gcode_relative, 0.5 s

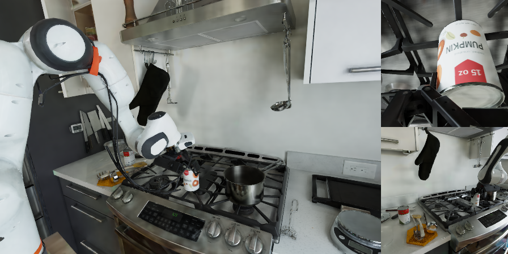R 611 -39 128, 47 -2 -88, 4 100 0, 75. Camera -3 -559 546, 75 61 -24, 62 -78 -7

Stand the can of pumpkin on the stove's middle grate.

G91 G1 X0.2 Y-0.5 Z-0.3 A0.0 B0.0 C0.0 S39.3
